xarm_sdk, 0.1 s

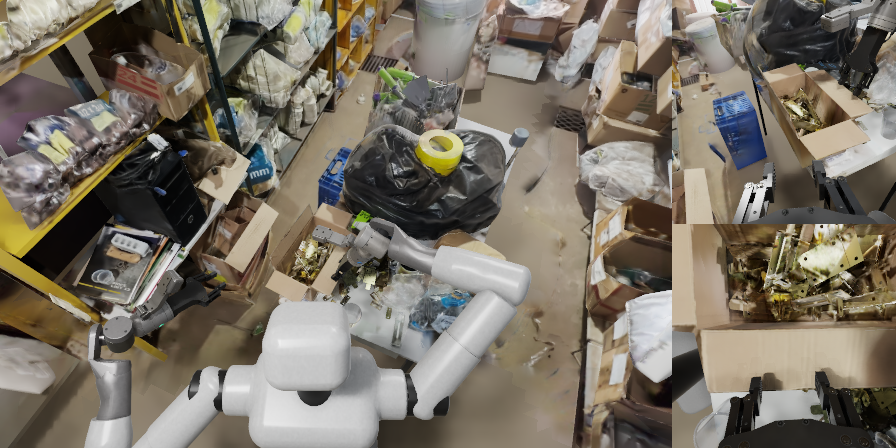R 387 -44 142, 15 33 -93, 91 -41 1, 51. L 284 287 257, 68 -67 -29, -71 -71 -3, 36. Camera -138 -31 1199, 55 0 -84, 2 -100 2
right.set_servo_cartesian([386.6, -44.3, 141.6, 179.5, -21.2, 66.2])
right.set_gripper_position(598)
left.set_servo_cartesian([284.3, 287.2, 257.4, -173.6, -73.3, -51.1])
left.set_gripper_position(422)

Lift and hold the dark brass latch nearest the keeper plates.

right.set_servo_cartesian([388.1, -46.6, 129.0, 180.2, -22.0, 62.9])
right.set_gripper_position(606)
left.set_servo_cartesian([286.6, 272.8, 255.5, -173.4, -73.3, -53.4])
left.set_gripper_position(421)
